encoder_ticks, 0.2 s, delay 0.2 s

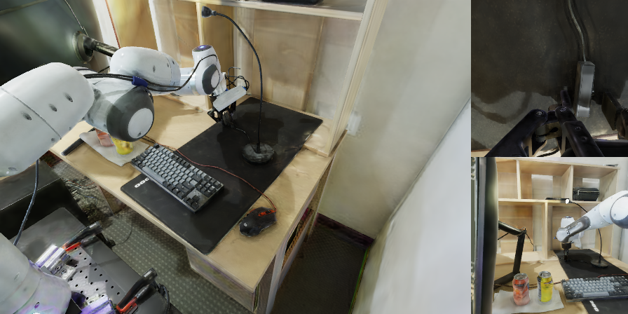R joints 4 75 13 -42 -24 129 -52, 845 122 26, 26 -10 -96, -90 33 -28, 40. Camera 99 -469 627, 61 45 -65, 59 -81 -1
2098,2903,2196,1568,1773,3521,1462,40

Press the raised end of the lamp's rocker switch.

2098,2904,2193,1571,1773,3521,1462,36
